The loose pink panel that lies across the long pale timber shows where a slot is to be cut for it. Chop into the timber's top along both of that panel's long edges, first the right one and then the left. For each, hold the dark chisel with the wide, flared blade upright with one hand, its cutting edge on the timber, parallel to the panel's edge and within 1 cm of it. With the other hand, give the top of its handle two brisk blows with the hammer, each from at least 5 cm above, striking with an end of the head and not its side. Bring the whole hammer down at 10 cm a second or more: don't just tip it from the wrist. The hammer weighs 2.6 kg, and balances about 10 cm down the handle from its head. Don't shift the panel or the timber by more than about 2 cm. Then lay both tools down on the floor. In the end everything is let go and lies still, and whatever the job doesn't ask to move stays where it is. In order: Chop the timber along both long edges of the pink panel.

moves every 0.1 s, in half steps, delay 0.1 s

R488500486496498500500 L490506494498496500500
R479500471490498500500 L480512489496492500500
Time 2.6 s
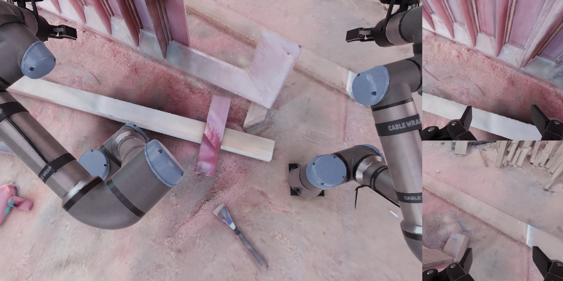C573 R619672384501586550600502496088 L381674390500588548600500501087

R456502440480494499500 L461526479492484500500
R439502414472492499500 L445538468490478498500
R418508379464488497500 L425552457486472498500
R403514353456484496500 L412562449482466495500
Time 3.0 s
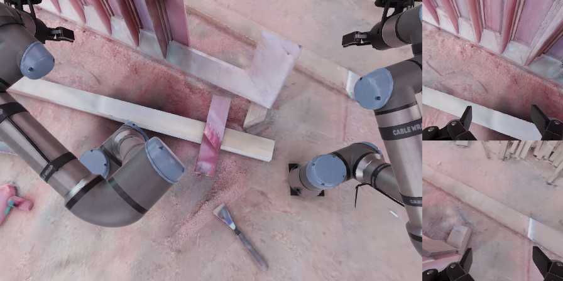C573 R614673378500590544600501498088 L377677388497589546600500506087

R396524334452480494500 L402568443480462495500
R392534324450476492500 L398574438480460493500
R392544320450472488500 L394578438478460491500
R394552318450470486500 L394580436478460491500
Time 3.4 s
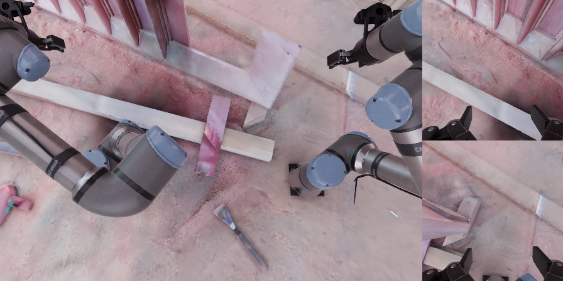C573 R601676360499597525600500506088 L366684381493592538598499521087

R398558320453470482500 L394580436478460491500
R400562324455470478500 L394582434480460489500
R404566327459470473500 L394580434480460489500
R406570329463470469500 L394582434480460489500
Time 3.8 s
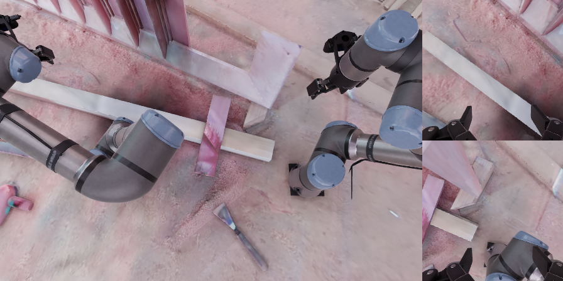C573 R587683338503600505598496519088 L353694374491595529593498537087

R410572327471472465500 L394582432480460489500
R414574325477472463500 L394582432482460489500
R422576321487472462500 L396582430482460487500
R426576319495472462500 L396580430482458487500
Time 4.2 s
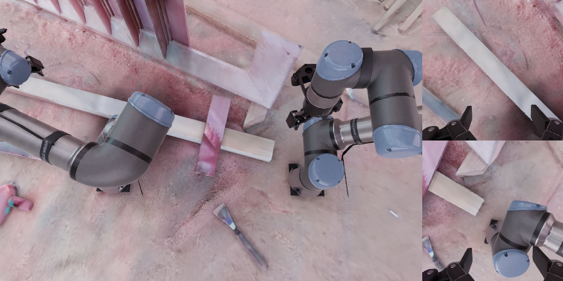C573 R575691318516598493594487532088 L340704366491598519585498552087

R436580316507472464500 L398580428484458487500
R440582314515474467500 L398580426484458487500
R446586314529474473500 L398578426486458488500
R451590312539474481500 L397576424486458488500
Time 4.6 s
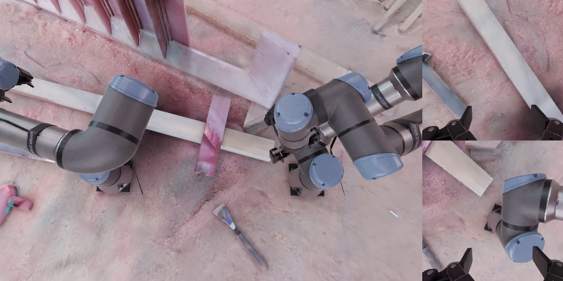C573 R566701296532595496587473542088 L328713357493599511575497567087

R452594314546472494500 L397572422488456490500
R454598314552472506500 L397570422490456490500
R456602314555472520500 L395568420490456492500
R456604314555472532500 L395566420492454492500
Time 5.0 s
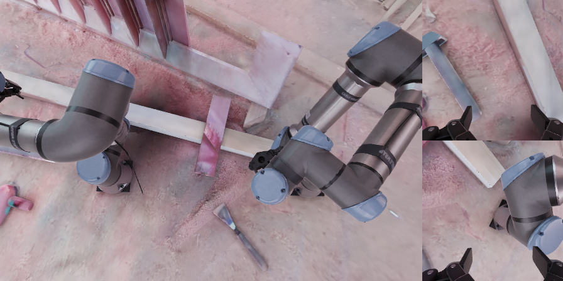C573 R559712274536592517580461545088 L315722348497600505561498579087

R459606312551472544500 L395564418492454494500
R461608313544470552500 L393560418494454494500
R464610313538470559500 L393560418494454496500
R467610311530470563500 L393562418496454496500
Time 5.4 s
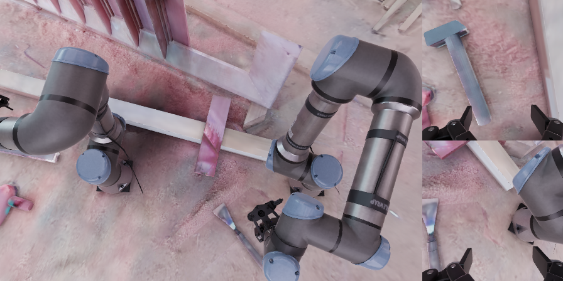C573 R554724252518590540581463546088 L303730339499600502545499589087

R471612311522470567500 L395568420496456498500
R475614311516470569500 L399572420498456498500
R476612329508470564500 L412578431498462500500
R477610347504472560500 L426580441500468500500
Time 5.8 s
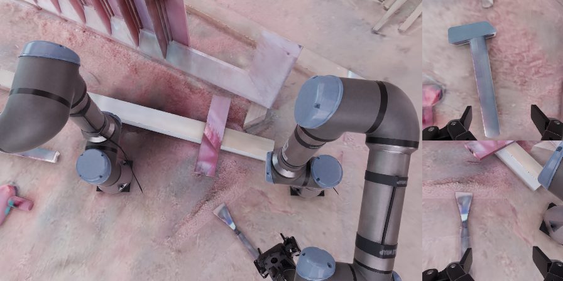C573 R550738229488585551582480553088 L290738329500600500528500596087

R478596389500478546500 L449572458500478500500
R479584427499484534500 L467566471500486500500
R483560459499490522500 L483548483500492500500
R489538480500494512500 L492532492
